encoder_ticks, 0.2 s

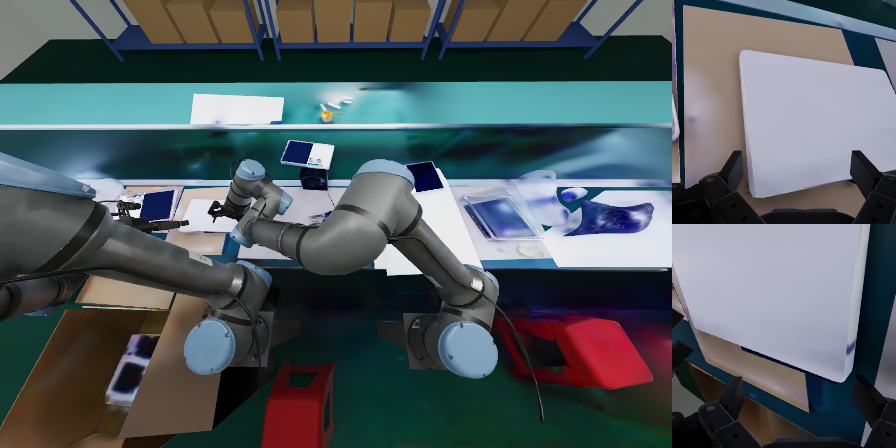R joints -28 -142 -73 -27 121 70, 394 448 52, -27 58 -77, -10 -81 -58, 88. L joints -17 -111 -118 -59 52 82, 409 637 45, 52 -42 -75, -16 -90 39, 88. Camera 67 0 771, 42 1 -91, 1 -100 -1
1729,428,1220,1736,3421,2839,88,1858,785,702,1376,2638,2975,88

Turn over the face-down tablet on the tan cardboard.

1728,416,1222,1747,3421,2838,88,1857,770,695,1398,2637,2975,88
